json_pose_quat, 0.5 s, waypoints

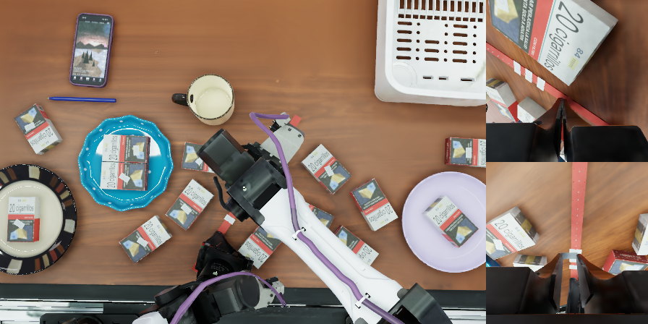R 292 -11 58, 19 -4 -98, -55 -83 -7, 19. L 185 45 15, 44 -29 -85, -83 24 -51, 0. Camera 278 -22 844, 8 2 -100, 0 -100 -2
{"right": {"position": [0.292, -0.011, 0.058], "rotation": [0.007, -0.951, 0.292, -0.098], "gripper": 0.019}, "left": {"position": [0.185, 0.045, 0.015], "rotation": [0.098, -0.561, 0.782, -0.254], "gripper": 0.000}}

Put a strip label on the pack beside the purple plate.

{"right": {"position": [0.286, -0.059, 0.080], "rotation": [-0.001, -0.952, 0.293, -0.093], "gripper": 0.007}, "left": {"position": [0.183, 0.047, 0.013], "rotation": [0.095, -0.562, 0.782, -0.252]}}
